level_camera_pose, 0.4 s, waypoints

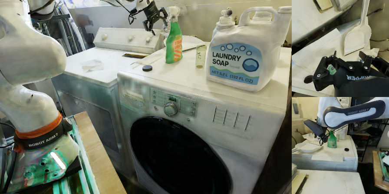R 70 194 1044, 39 91 16, 83 -42 35, 88. Camera 324, -5 53 85, 100 9 0
R518548511539591516583458535088

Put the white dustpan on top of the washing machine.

R518548511539591516584458535088
